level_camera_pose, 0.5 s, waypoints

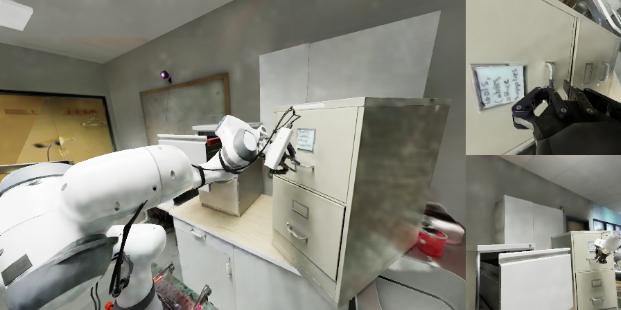R 236 201 620, 80 53 27, -48 84 -23, 31. Camera 734, -1 23 97, 100 5 0
R559550405580553527452584477031

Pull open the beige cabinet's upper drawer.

R560547406581551527454586477031
